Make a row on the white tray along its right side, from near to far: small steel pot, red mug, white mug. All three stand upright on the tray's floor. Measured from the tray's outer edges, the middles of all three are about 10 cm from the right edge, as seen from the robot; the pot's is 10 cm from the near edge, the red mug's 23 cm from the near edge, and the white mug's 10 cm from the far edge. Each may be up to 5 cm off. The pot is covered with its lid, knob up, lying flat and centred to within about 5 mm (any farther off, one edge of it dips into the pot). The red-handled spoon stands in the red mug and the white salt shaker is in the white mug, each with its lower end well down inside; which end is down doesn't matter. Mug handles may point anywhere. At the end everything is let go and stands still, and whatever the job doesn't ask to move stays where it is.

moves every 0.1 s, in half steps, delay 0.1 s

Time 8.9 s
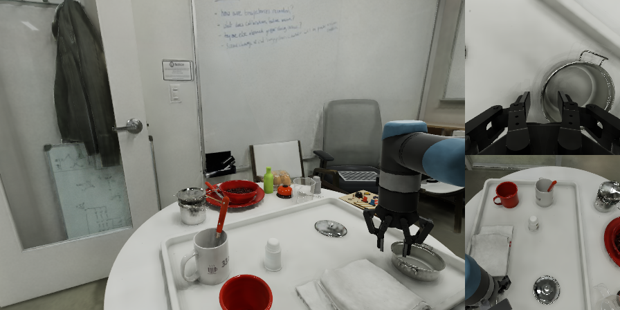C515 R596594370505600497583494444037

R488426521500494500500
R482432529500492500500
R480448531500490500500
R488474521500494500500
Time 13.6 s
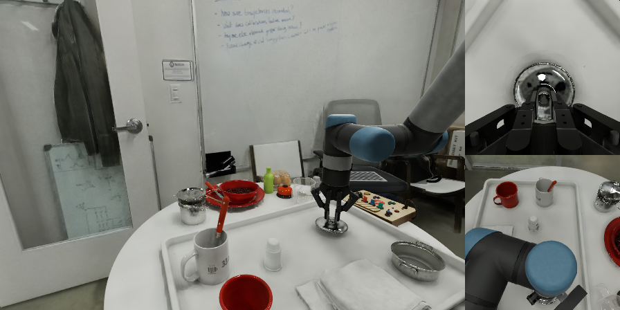C515 R574592405500600499591500459015

R535426458500510500490
R534438456500510500490
R527448464502508499490
R515472481
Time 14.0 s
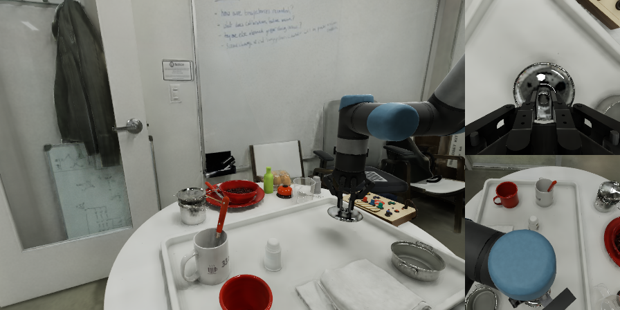C515 R580580398500600499589500454015

R506486494
R503496501
R503496501
hold
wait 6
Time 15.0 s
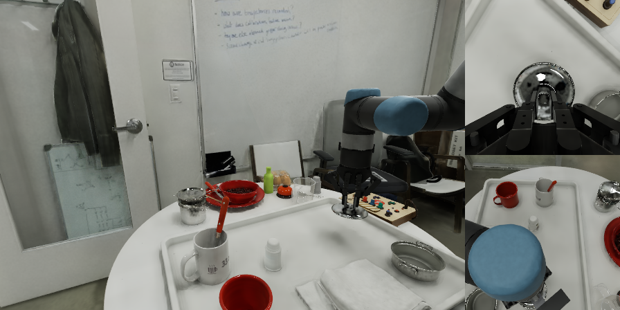C515 R581577396500600500588500453015

R513504488
R546512454500504500490
R587522410500508500490
R609524374500512500490
R606522358500512500490
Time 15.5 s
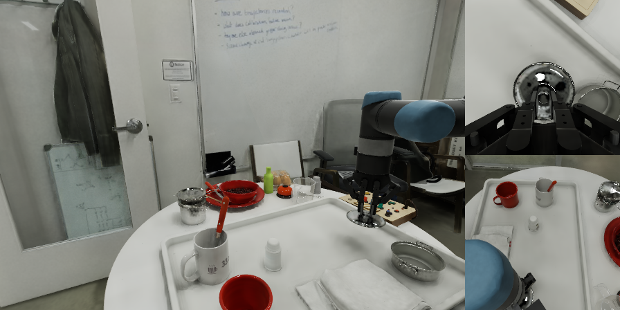C515 R591580386500600500586500450015

R584514367500512500490
R552508404500508500490
R522502455
R503500491
